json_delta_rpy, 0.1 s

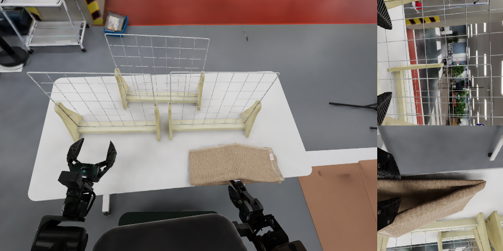R 282 -243 42, 77 24 -58, 61 -3 79, 31. L 444 268 151, 99 -9 -6, -9 -99 -5, 95. Camera 135 -5 866, 44 -8 -89, -3 -100 7

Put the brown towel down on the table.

{"right": {"position": {"x": -8.2, "y": 0.1, "z": 0.1}, "rotation": {"roll": -0.3, "pitch": 3.8, "yaw": 0.3}, "grip": 0.34}, "left": {"position": {"x": 0.3, "y": 0.5, "z": 0.6}, "rotation": {"roll": 0.5, "pitch": -0.2, "yaw": 0.0}}}
